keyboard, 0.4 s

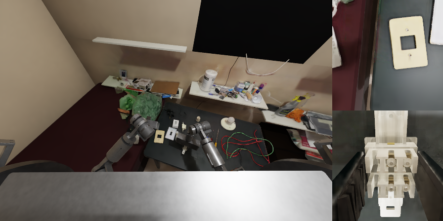R 154 899 319, 0 100 0, 91 0 -42, 30. L -120 723 421, 9 91 40, 98 0 -22, 96. Base. Camera 953, 0 79 62, 100 0 0

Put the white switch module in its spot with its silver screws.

R> a3 f29 s1 e1 x30
